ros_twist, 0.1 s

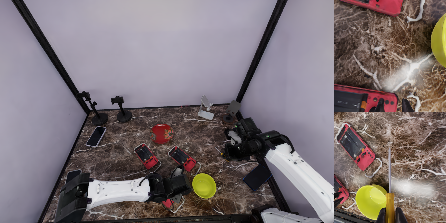R 244 -299 177, 25 30 -92, 4 -95 -30, 11. L 145 -65 50, 26 -30 -92, -50 -86 14, 23. Camera -63 -41 826, 68 0 -73, -3 -100 -3

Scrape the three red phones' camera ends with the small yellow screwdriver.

right_twist: {linear: {x: 0.026, y: -0.066, z: -0.154}, angular: {x: -0.34, y: -0.81, z: 0.40}}
right_gripper: {position: 0.000}
left_twist: {linear: {x: -0.174, y: 0.015, z: 0.001}, angular: {x: 0.16, y: -0.21, z: -0.65}}
left_gripper: {position: 0.024}
